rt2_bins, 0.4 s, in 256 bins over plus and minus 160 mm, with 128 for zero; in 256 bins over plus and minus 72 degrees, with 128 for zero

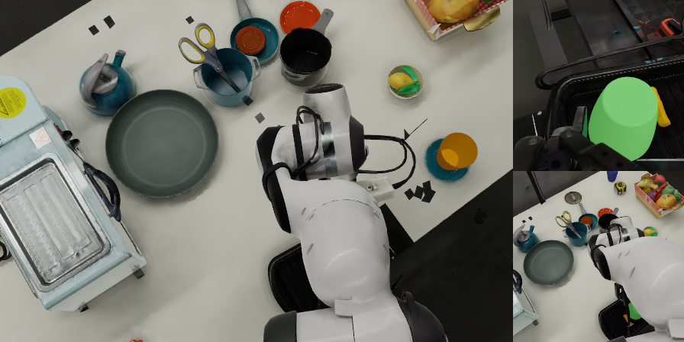R 310 -282 95, -69 29 -66, 36 93 3, 88. Camera 315 -61 1281, 19 -14 -97, -60 -80 0

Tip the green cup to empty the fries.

0 109 135 112 128 128 128 0
